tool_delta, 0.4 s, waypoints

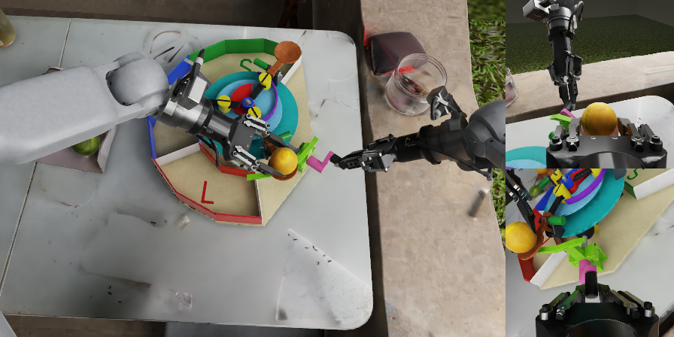R 181 811 334, -74 66 7, 51 50 70, 18. L 58 743 308, 83 49 -26, -30 0 -95, 50. Camera 896, 0 93 37, 100 0 0

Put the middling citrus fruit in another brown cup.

R499501501499500501482 L498501502499498499493
